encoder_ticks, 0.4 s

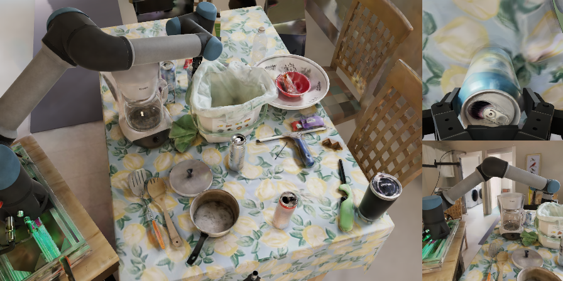R joints -181 -32 52 -103 -83 44, 799 153 103, -13 12 -98, -70 -71 1, 63. Camera 69 -816 1141, 41 48 -78, 77 -64 0
-9,1688,2636,880,1100,2544,63

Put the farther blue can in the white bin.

-35,1679,2503,1010,1112,2647,63
